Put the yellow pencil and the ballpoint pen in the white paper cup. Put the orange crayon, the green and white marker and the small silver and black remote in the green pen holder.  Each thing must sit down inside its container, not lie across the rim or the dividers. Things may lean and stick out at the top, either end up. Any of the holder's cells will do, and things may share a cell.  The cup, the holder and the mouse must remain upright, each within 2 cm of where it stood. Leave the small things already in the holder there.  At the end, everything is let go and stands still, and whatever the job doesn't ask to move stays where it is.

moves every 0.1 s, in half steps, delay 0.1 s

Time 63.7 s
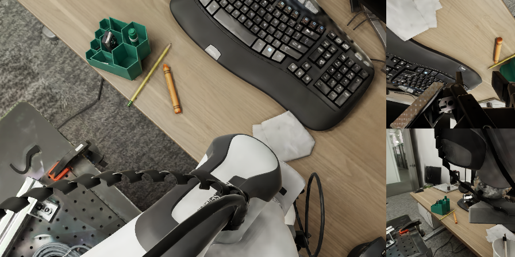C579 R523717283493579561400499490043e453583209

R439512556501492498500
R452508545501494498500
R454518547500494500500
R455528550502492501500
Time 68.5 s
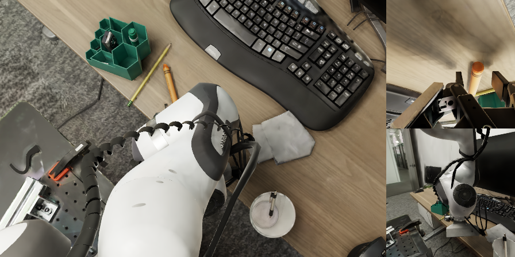C579 R496757311484576563403498478043e477611224

R505516497
R504516499
R504514501
R504514501
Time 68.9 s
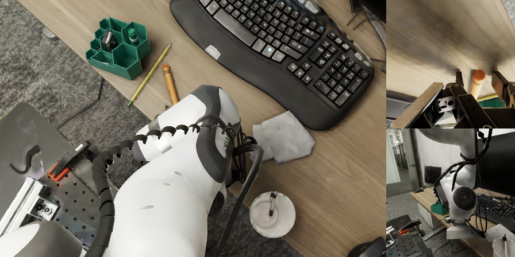C579 R496759310485576563402499478043e478613224

R502518501
R501522498
R501526498e526534482
R501530498e528538483
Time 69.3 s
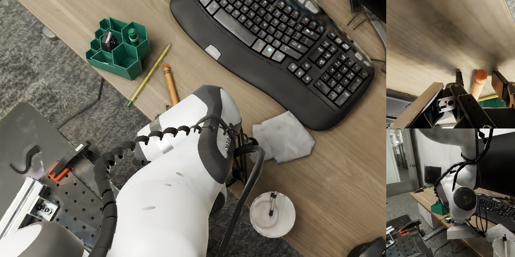C579 R496759311485576563403499478043e478613224

R500500500
hold
hold
hold
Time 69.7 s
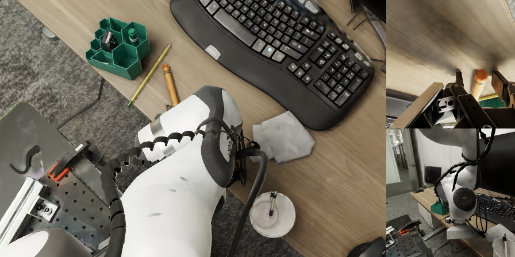C579 R496759311485576563402499478043e479614222

hold
Re496496505
Re494496507
hold
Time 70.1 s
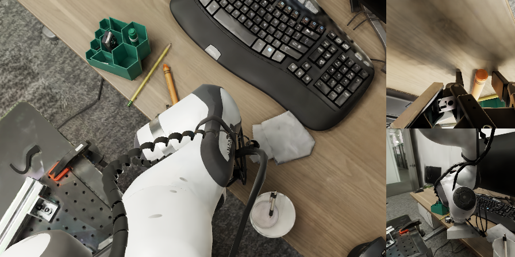C579 R496759311485576563403500477043e479614222

hold
R501500498499502502460
R501500498499502502460
R501500498500500500460
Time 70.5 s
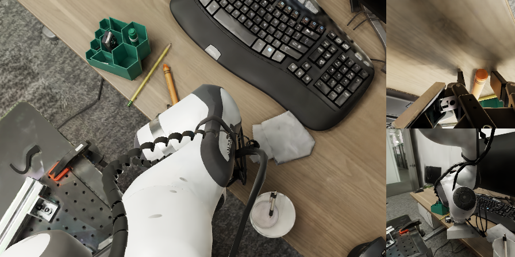C579 R496759311485576563402500478035e479614222

R501502498500500500470
R501502496500500500479
R501504496498500499486
R501504496498500499486
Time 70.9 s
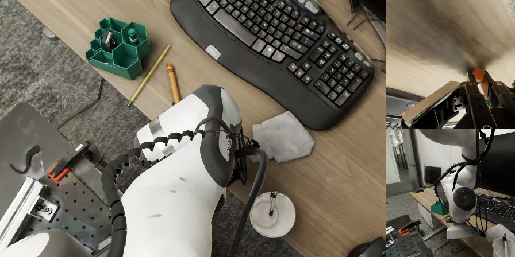C579 R496759311485576564402499478014e479614222

R501504496498500499486
R501504496
R501504496
R501504496
R501504496
R501486496
R501468496
R501440496490496493490
R499412496480492488490
R495394495468486481490
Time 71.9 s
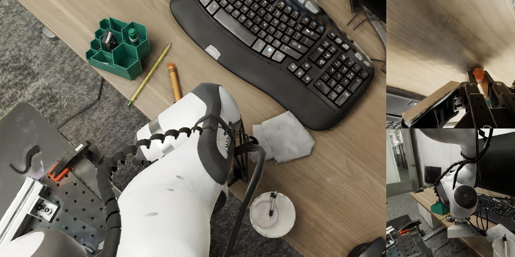C579 R497758311485576563402499478014e479613222

R490384491457484475490
R486382490452484472490
R483382487450484469490
R479386488452484470490
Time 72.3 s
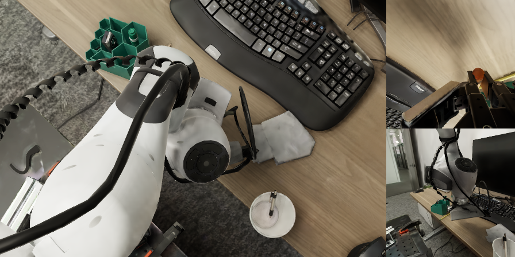C579 R499747312488587548405503469014e465600231

R475392487454486472490
R468402487455486475490
R468408489455486477490
R462416496455486477490
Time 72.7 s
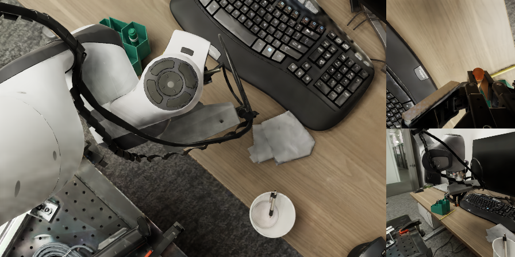C579 R497730314501598521410510457014e441588238

R462420504455486477490
R460424516456486477490
R462428525457484475490
R462432531455484475490
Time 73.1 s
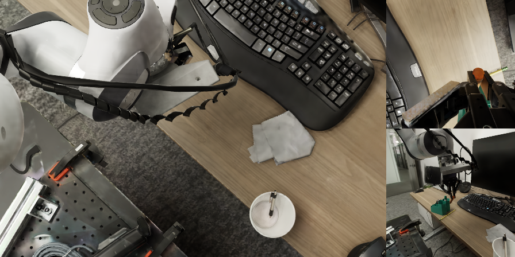C579 R491719315513599498415510448014e429584239

R461438535455484475490
R460444541453484474490
R460454547453484474490
R461474549455484475490
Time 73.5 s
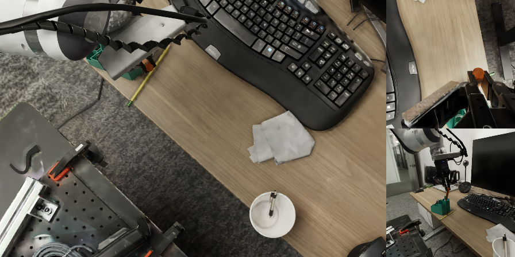C579 R483709319526594478422507438014e423584242

R465490550461484477490
R470502548466486480490
R482508534477492487490
R488514528482494491490
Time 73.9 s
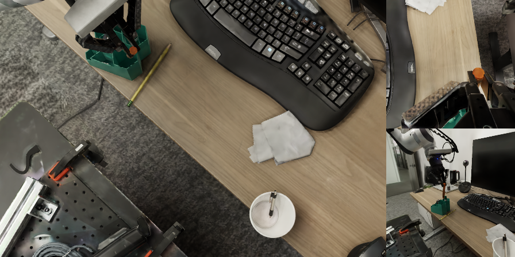C579 R477705324538586465427504432014e418588249

R494518521485496494490
R493520519487496494490
R489520518488496497490
R484520518490496497490
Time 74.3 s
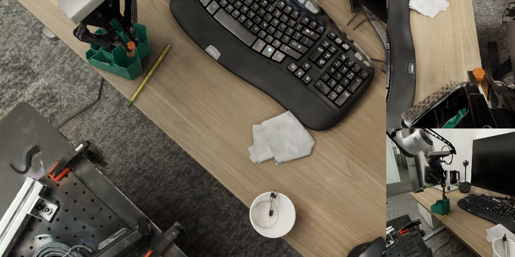C579 R476707327543581459429502430014e416593255

R483520518490496497490
R483520516490496497490
R484518514490496497490
R487514511492498498490
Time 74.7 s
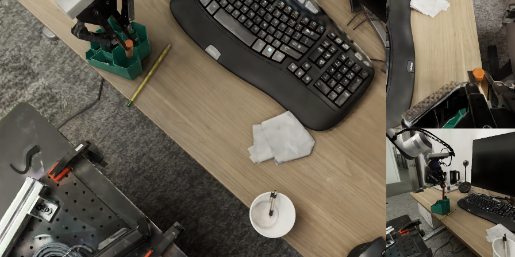C579 R475709328545578457430501429014e415596257

R490510507
R492506506
R493504504
R493504504
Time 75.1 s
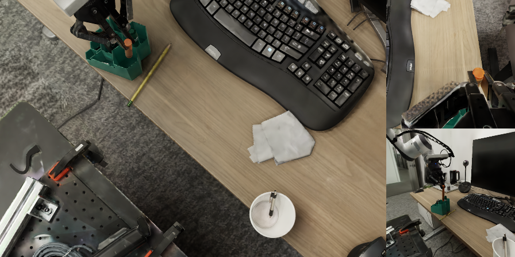C579 R474710329546577456430501429014e414598259

R493506504
R497506503
R499506502
hold
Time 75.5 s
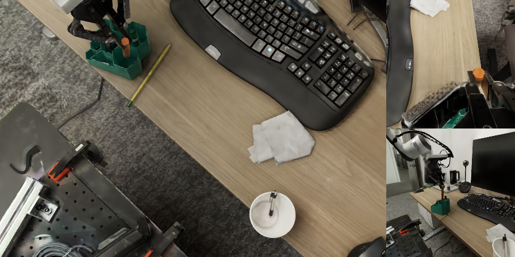C579 R473711330546577455430500428014e414598260

hold
hold
hold
hold
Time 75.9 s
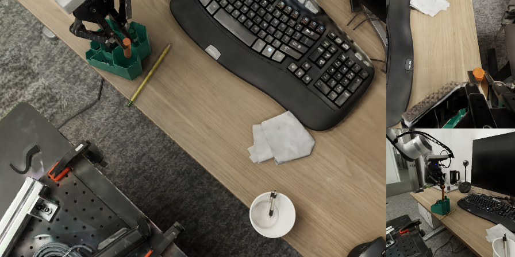C579 R474711330546577455430500429014e415599260

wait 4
R498504499
R496510501
R493526502
R492542506
R493558509
R494568513
R495572517
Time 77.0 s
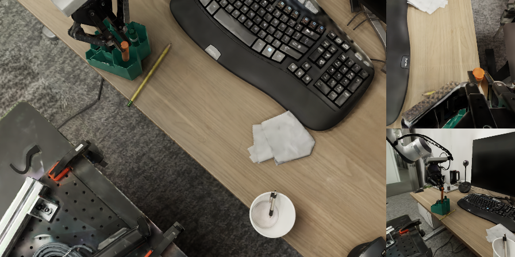C579 R472715329546576454430498428014e415601262

R495572519
R495562519506502502490
R495554519508502502490
R497542518508502502490
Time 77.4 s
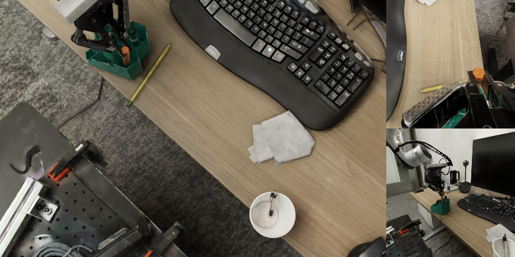C579 R471724330547575454431499428014e414605265

R496534515507502504490
R496524513505502504515
R497518512505502504515
R497516510505502504515
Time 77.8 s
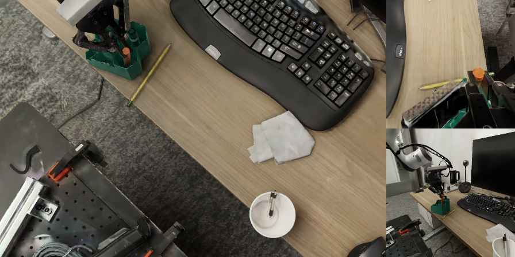C579 R471727331547575454431499428014e414607267

R497514510505504504507
R497514510505504504500
R498514508505504504500
R498514508505502504500
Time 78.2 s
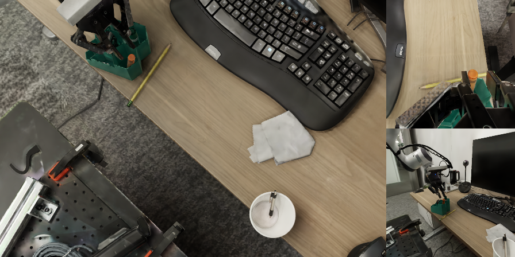C579 R471727331547576454431499428029e414607267

R499510504
R498506501
hold
hold
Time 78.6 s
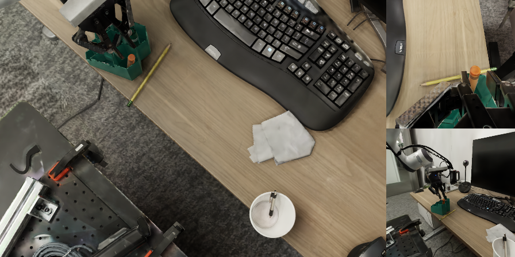C579 R471729332545577455430500428029e415608267

R499480498502502501500
R498462493
R499442489512512501500
R499426483520522502500
R500424469528532504500
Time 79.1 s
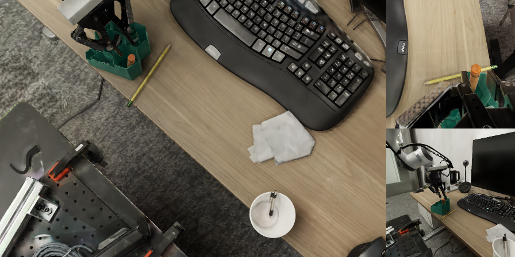C579 R471727333544579457428502431029e415606266

R500428454534536505500
R500452440538538506500
R497474429540538507500
R494500426540540507500
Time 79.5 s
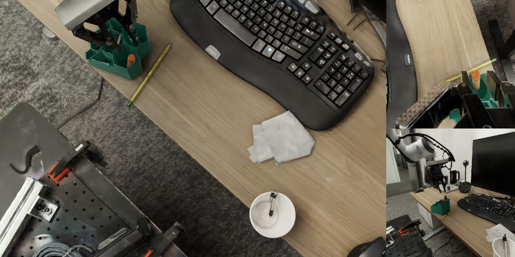C579 R473719332536586464417512446029e417598259

R491518429540540507500
R489530437538540506500
R488534445538540506500
R489538451538540506500
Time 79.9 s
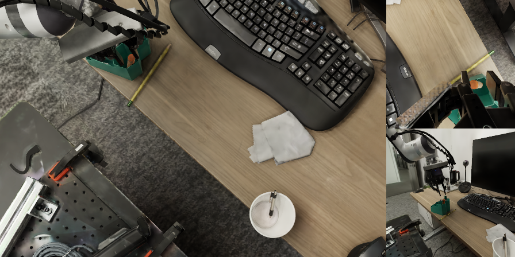C579 R473722326528593474408518465029e419591252

R490538456540540505500
R490538460540540505500
R490536462540540507500
R489536466538538506500
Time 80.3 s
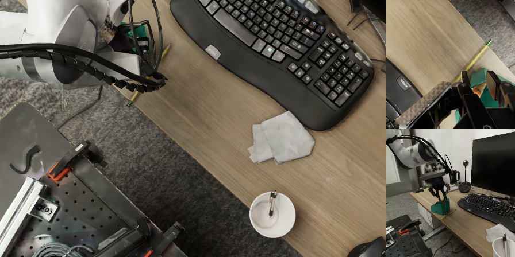C579 R473731322521597491402521492029e421589249

R490536468538538506500
R491538473538538506500
R491542474538538506500
R491548479536538506500
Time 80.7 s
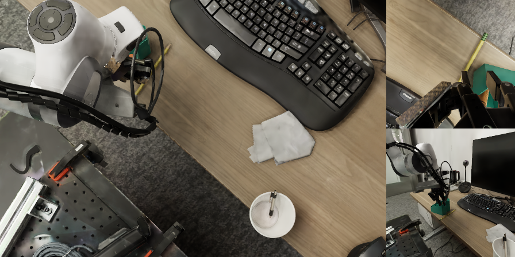C579 R473737320518598508403517517029e424590249

R493552481536538504500
R494554484536538504500
R496552486532536505500
R497542487524526505500
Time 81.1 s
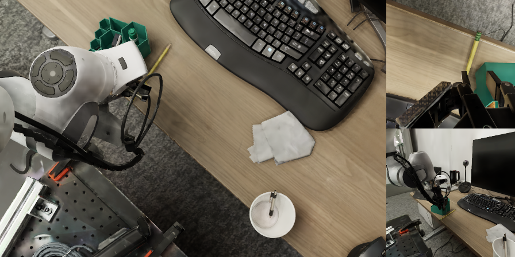C579 R473744319519595524408509539029e429593252

R499534489518518503500
R498526493512512501500
R495522495508508500500
R493520494506506502500
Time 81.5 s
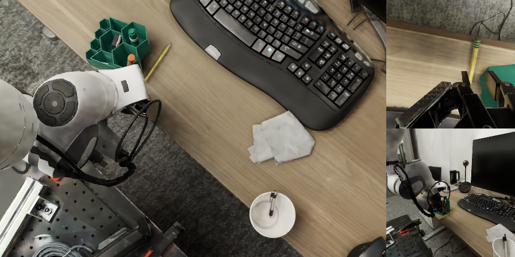C579 R473749318521593531413503549029e435598255

R495520495506506502500
R498520493506506502500e506520514
R500522494504504501500e504520516
R498516493
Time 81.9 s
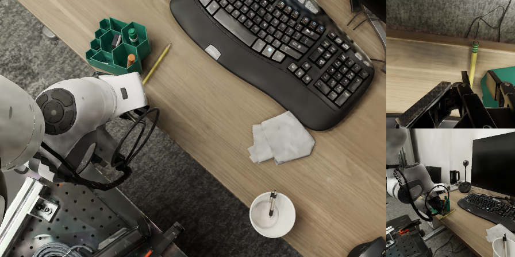C579 R473752318522592534416500554029e437601257

R499510496
R499504498
hold
hold
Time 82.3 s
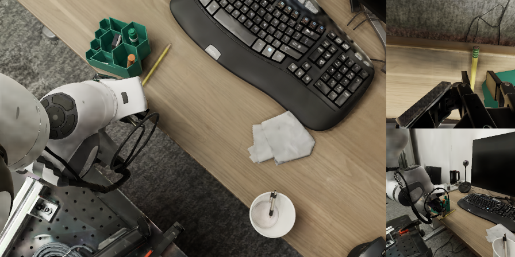C579 R472754318522591535417499556029e438603258

hold
hold
R499502498
R499502498
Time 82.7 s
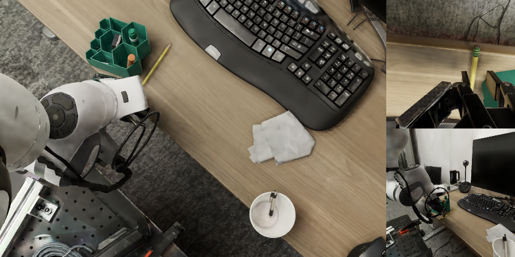C579 R473754318522591535416499554029e437603258

R499502498
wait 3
R501506498
R501512498500498500500
R502516501
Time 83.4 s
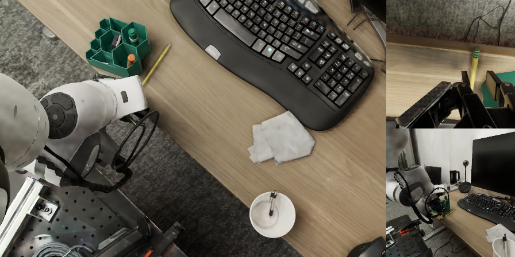C579 R472754317522591534416500553029e437603259

R504518501
R505516505
R506516508
R506514508
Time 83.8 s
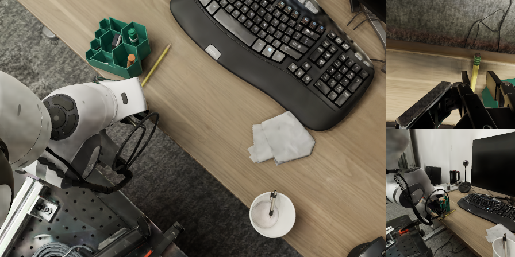C579 R472757317521592533415500553029e437605260

R506514508
R506514508
R506514508
R506514508
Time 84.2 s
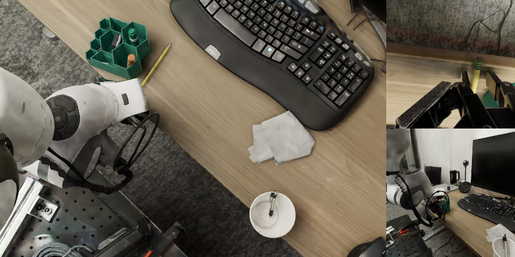C579 R472759317521592533415500553029e438606261

R506516508
R506516508
R505520505
R500500500500500500500
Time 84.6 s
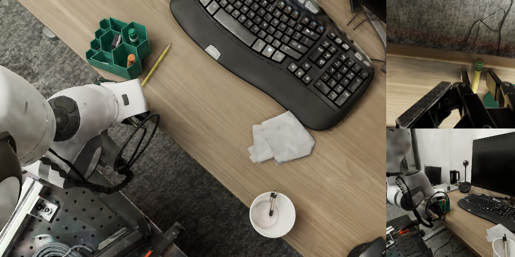C579 R472759317522592534415500553029e438607262

hold
hold
hold
R500502500500500500470
R500504500500500500470
